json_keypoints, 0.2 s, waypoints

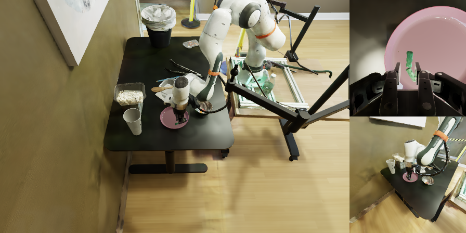R 472 360 38, 1 -4 -100, 51 -86 4, 28. Camera 464 1075 1037, 3 -60 -80, -100 -5 0
{"arm": {"points": [470.6, 365.5, 158.0, 459.7, 380.9, 37.1, 484.3, 339.7, 39.2]}}

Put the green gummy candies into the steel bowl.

{"arm": {"points": [474.9, 370.6, 153.0, 464.8, 385.0, 31.8, 490.2, 343.4, 34.5]}}
